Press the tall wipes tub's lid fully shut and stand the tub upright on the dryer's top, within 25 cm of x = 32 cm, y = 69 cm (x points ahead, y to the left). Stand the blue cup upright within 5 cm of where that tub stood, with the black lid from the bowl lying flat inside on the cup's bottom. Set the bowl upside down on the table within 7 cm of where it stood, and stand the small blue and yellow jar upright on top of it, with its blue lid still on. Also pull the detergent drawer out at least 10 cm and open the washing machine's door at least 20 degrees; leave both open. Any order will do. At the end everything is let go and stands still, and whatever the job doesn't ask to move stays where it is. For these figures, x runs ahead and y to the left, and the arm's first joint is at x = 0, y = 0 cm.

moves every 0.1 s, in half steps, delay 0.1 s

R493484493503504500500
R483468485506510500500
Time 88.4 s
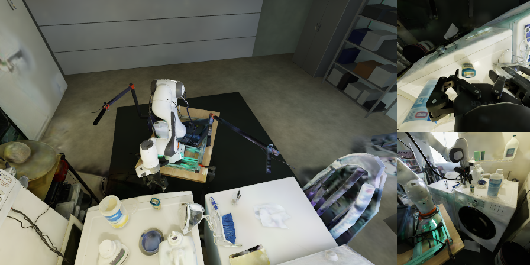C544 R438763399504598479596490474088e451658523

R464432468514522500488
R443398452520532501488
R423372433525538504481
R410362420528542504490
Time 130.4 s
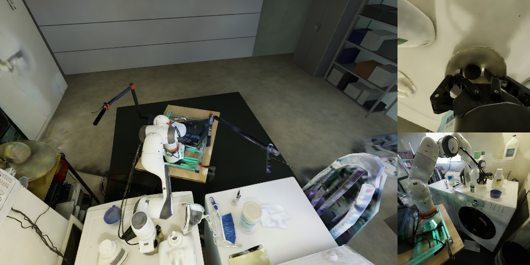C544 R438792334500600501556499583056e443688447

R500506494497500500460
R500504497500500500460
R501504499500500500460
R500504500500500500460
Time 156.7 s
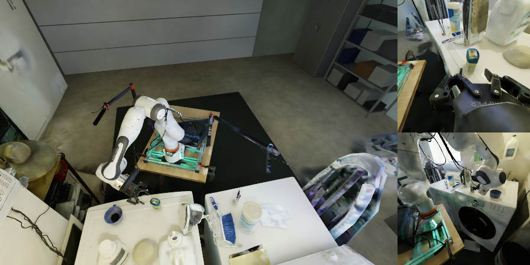C544 R422779391579555471465500406068e428665481

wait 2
R511504495
R522512488
R533522485
R543528484
R546532487
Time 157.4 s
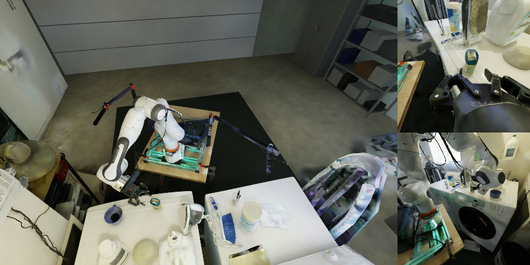C544 R425781389579554471465500406068e428666480

R546534490
R544534494
R543532496
R537528498
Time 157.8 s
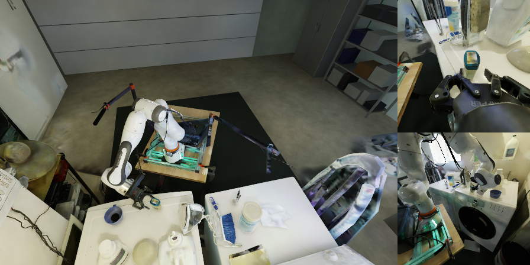C544 R432785385579554471465502406068e429667477

R534524501
R521518505
R513510507
R505506511
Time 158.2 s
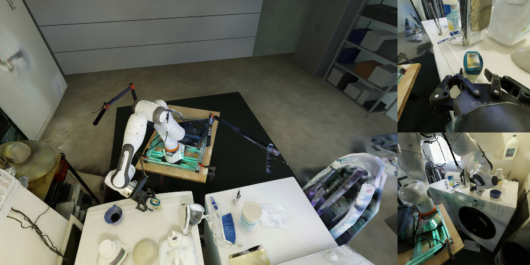C544 R435788384579554472465502406068e429667475

R502504511
R502502511
R502502511
R502502511496500501460
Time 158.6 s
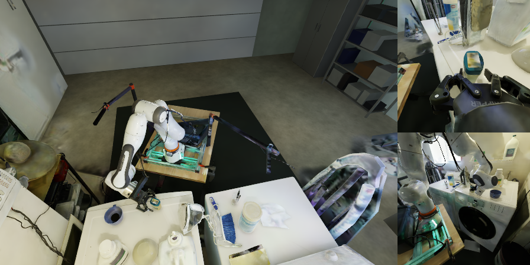C544 R435788384579554472465502406068e429668475

R503500509499500501460
R501496507499500501460
R501492504499500501460
R500492503499500501460
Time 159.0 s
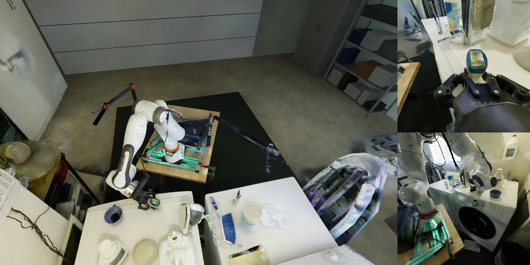C544 R436789385579555471465500406040e429667475

R500492500500500500460
R500492500500500500460
R500496500500500500460
hold
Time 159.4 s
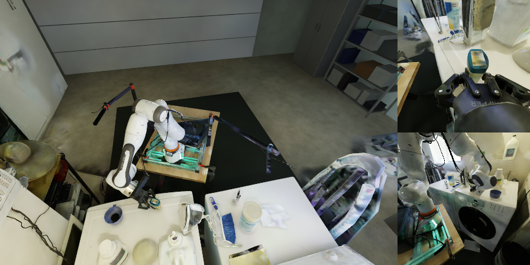C544 R436788385578555471465500406040e430667476

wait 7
R499480496501508499490
R499458493501514499490
R495424480501528499490
R494396470500540500490
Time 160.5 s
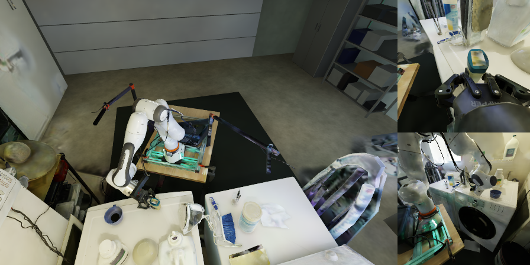C544 R435785384577554467461500408040e431665479

R491396435500556500490
R490406405500568500490
R489428378501576501490
R490450364503576500490
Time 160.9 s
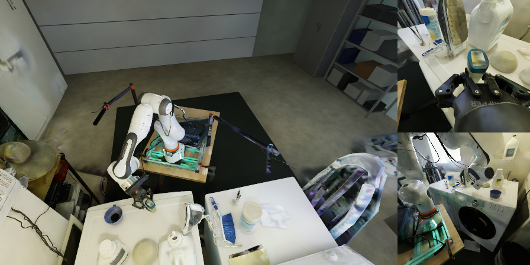C544 R432771370562554443433498425040e438661487

R490464355503574497490
R488468347503572497490
R484476340502560496490
R484486331502548496490
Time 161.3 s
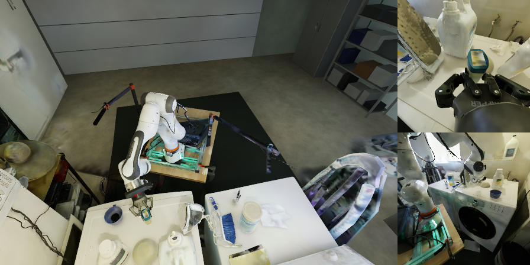C544 R430764352536555425411498455040e442662485

R488506330500530494490
R487522328500518494490
R487544352502510496490
R487560378500508497490
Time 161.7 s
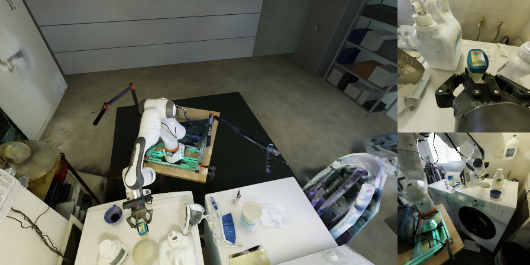C544 R430763333528554421406499466040e440666475

R491568415
R495566442
R498556458
R500546467
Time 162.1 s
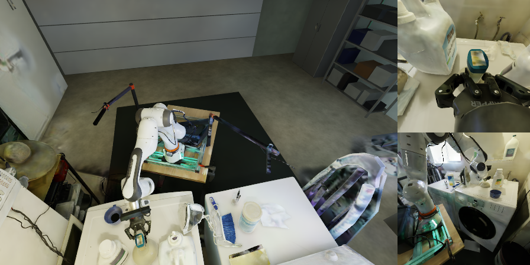C544 R429772325528555421405502468040e437672465

R501530472
R501518475
R502510476
R502508476
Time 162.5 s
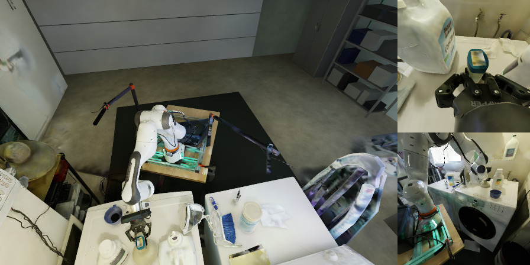C544 R429775325528555421405502468040e437674462

R501508480
R500510486
R497508491
R496504498
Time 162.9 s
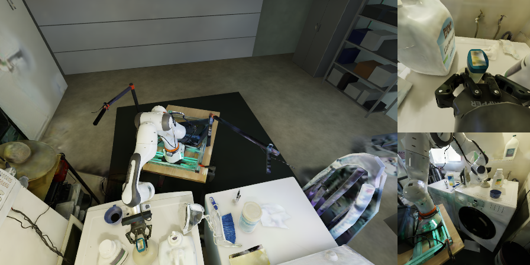C544 R429776322527554420405500468040e437675461

R496498501500500500525
R497496503500500500525
R500496503500500500525
R504498504501498499519
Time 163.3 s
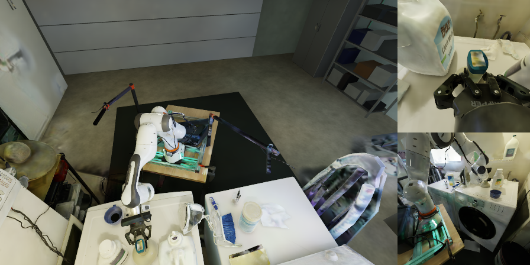C544 R428776321527554420405499468056e437676460

R504500507501498499509
R504500507
R504500507
R504500507
R504500507
R504500507
R504500507
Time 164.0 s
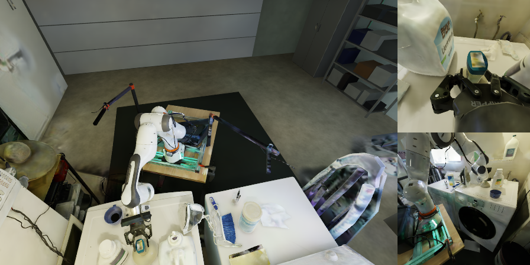C544 R428776321527554420405499468065e437676460

R504500507
R503500506
R501498504
R500498503
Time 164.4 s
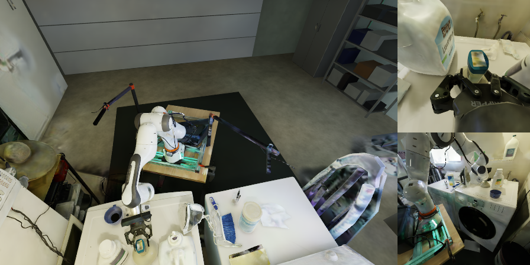C544 R429776322527555421405500467065e437676460

hold
hold
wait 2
R491492517
R486484535
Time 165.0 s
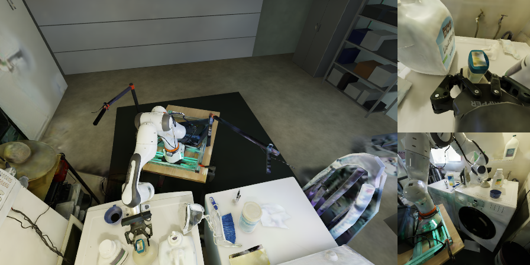C544 R429776322528555421406500467065e437675462

R477470566
R472458590
R477458621498494504500
R487464644496486507500
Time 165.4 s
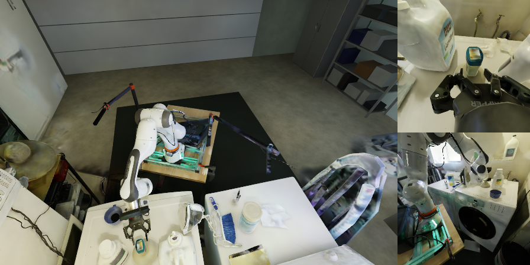C544 R425772331528555421405501468065e437670469

R505482669491474511500
R518498686488466514500
R525510693487460518500
R530514695485458519500
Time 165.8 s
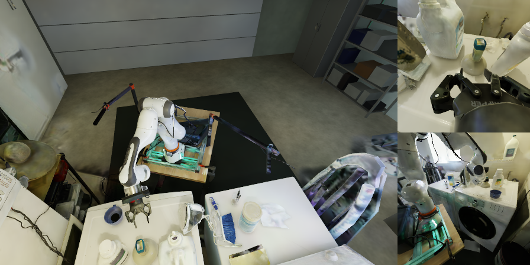C544 R425772356537553424411496455065e440663484

R530510692484458521493
R530508689482458519493
R527504686481458521491
R523504682480460519500
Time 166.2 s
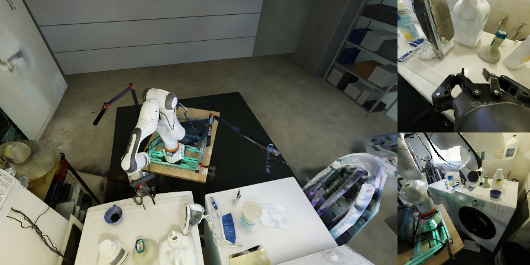C544 R430777384549553431424488436058e444659499

R526510676480462519493
R529518671477462519500
R538540654477466519492
R544560640475470518495
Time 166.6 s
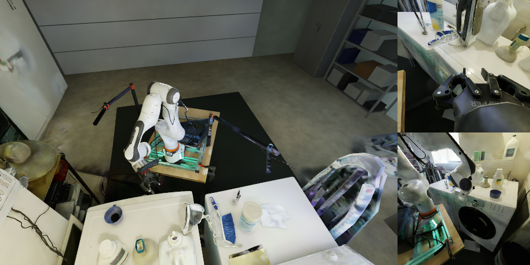C544 R436781412560551438439478424050e447657510

R553590612477476513492
R558612591477482511500
R558630564479488509493
R555646544480494508500
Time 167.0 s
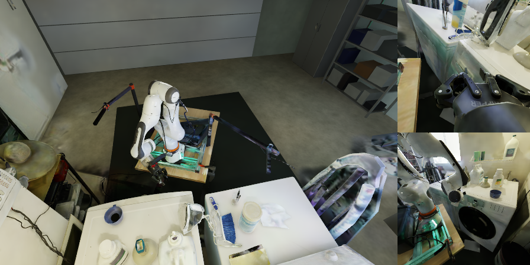C544 R448794430565547440449469420042e443658506

R547646521484496507493
R544646511490496507500
R530616477493496507494
R516586441494496508500
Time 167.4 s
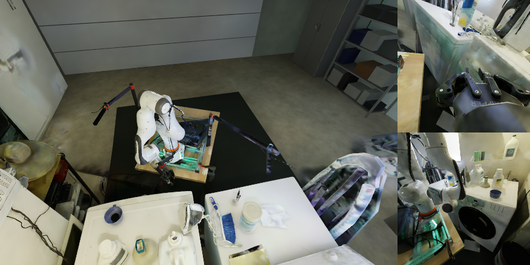C544 R459810436566542438449464422035e433663486

R503556415495496510495
R499534405495496510500
R494522412495498510500
R492516422500500508500
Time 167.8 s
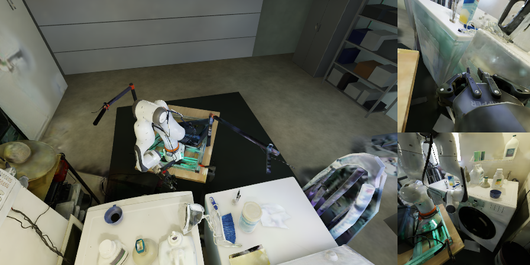C544 R461814428567541439451462421030e429668475

R489518433503502509500
R489520442503502509500
R487530454503502509500
R486540464503502509500
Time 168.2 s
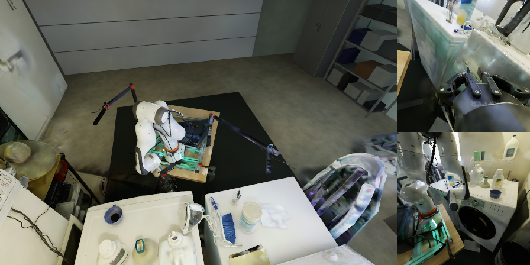C544 R462813421568540438452461422030e431668473

R484548471504502510500
R484556474504502510500
R484558474504502510500
R485558476501502510500
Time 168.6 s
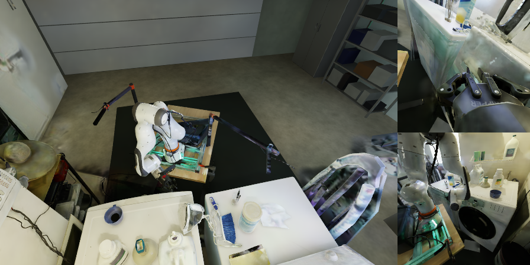C544 R462815420568541439451463421030e430670470

R485550476500500511500
R487542477500500511500
R488534476498500510500
R488528476498500510500
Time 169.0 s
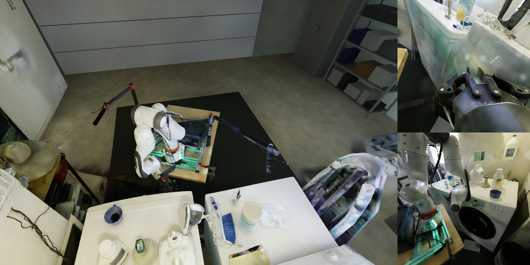C544 R462818420568541439451464421030e429672467

R487526477497500511500
R487526477497500511500
R489524483498500510500
R493520490501500507500
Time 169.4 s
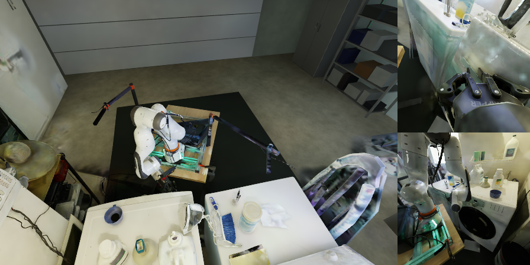C544 R461820417566542438452461422030e428673466

R496514496
R497508500
R498504504
R498504504
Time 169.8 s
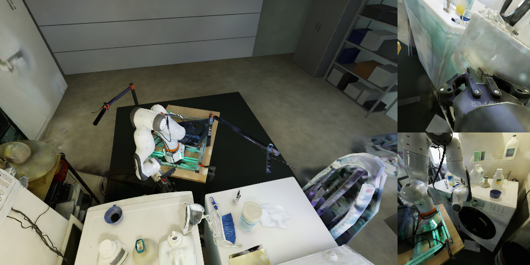C544 R461821416566543438452460422030e428674465

R498504504
R498504504
R498504504
R498504504
R498504504
R498504504
R498504504
R495504518
R492506535501498501500
R487506562501496501500
R483506587503492500500
R480506613504492499500
R476506627504492499500
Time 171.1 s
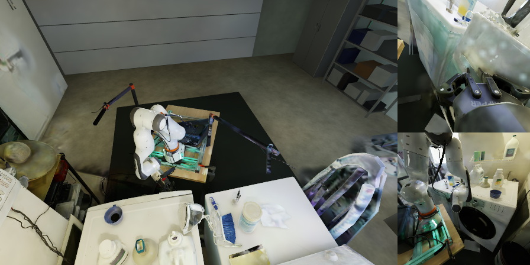C544 R460821420567543439455459421030e427674465

R476508632504494499500
R476508632506494500500
R478510628506494500500
R478510622506494500500
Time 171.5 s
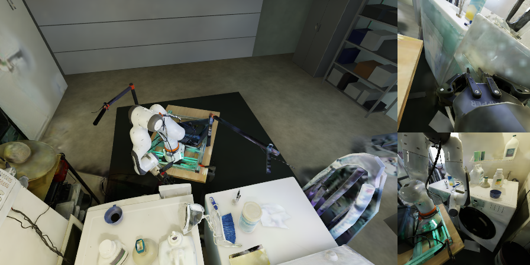C544 R457821435570543443459459419030e423674468

R481510606506494500500
R485510589504496499500
R488510566
R491510549
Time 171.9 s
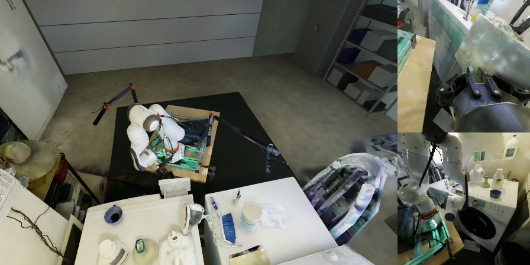C544 R455821445571543445461458418030e419674470

R493510539507500499500
R495510535507500499500
R495510535507500499500
R495510535507500499500
R495510535507500499500
R495510535507500499500
R495510535507500499500
R495510535507500499500
R495510535507500499500
R495510535507500499500
R495510535507500499500
R491498534507500499500
R489486532507500499500
R469476537507500499500
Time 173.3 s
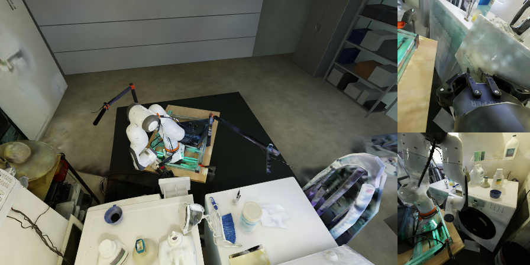C544 R455821445572542445461458418030e418674470

R448466538507502499500
R409466531506504503500
R376468518504506504500
R345482495502504511511
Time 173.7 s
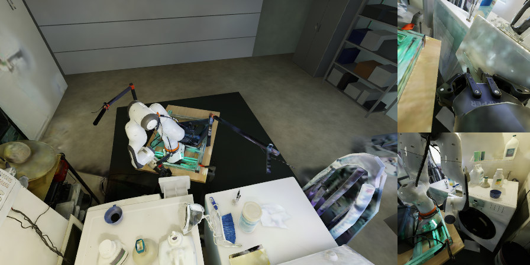C544 R447820450572545447464460416030e417672474

R330490477501502513511
R326498461502500514517
R325502451502498514508
R330516457504496513514
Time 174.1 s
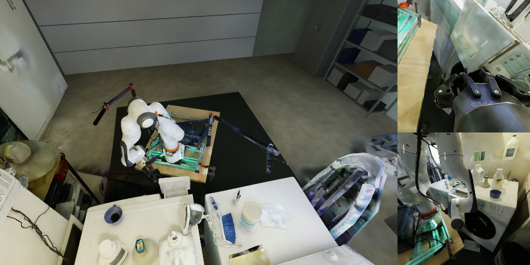C544 R420821444565553446468456416049e414672477

R337530464505494511507
R341546471505494511512
R342558475505494511506
R346572477507494510510
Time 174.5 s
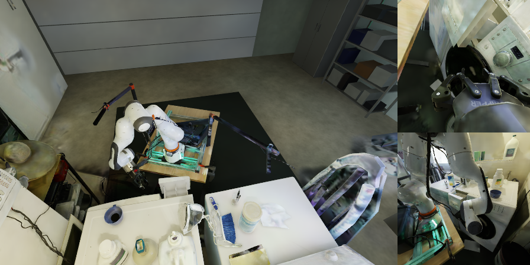C544 R395826436559561448474453416063e408678472

R349580477507492510505
R352590474505492509509
R355596472504492510505
R354600470504494510509
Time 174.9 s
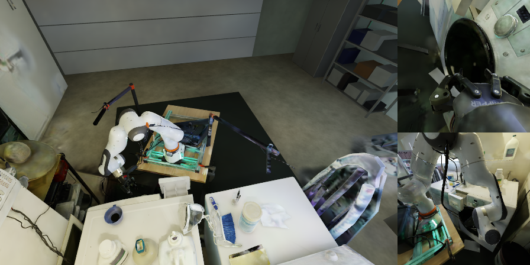C544 R373838431554568450481452414073e399691466

R354602470504496510505
R351602467502496511509
R348602464502498511505
R350600463502498511508
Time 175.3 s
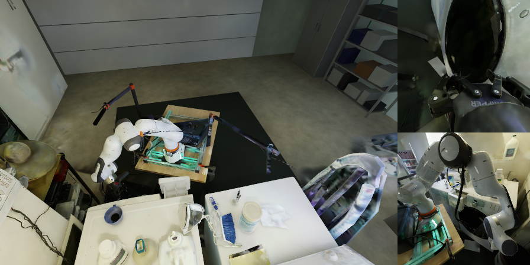C544 R352853425549573453488452413082e390707462

R351600462502498511500
R387598456503498509505
R422596450
R470586448
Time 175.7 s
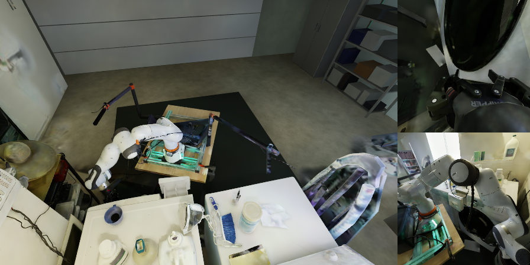C544 R336867418544577453493451413087e384725460

R497576448
R507556458
R507538469
R496516484
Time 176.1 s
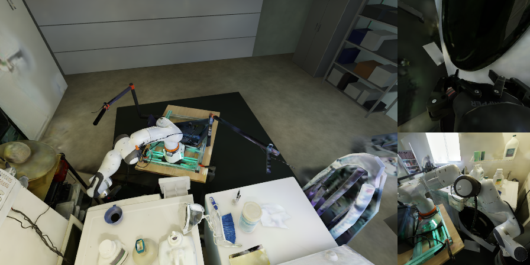C544 R338879410544577454494451413087e383736459

R490500495
R486490502
R486486505
R487486507
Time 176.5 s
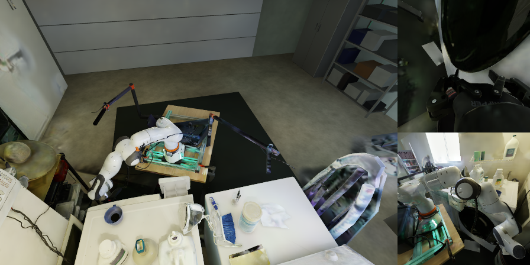C544 R338881409544577454494451413087e383738459

R488488508
R490488510
R493490510
R498492507
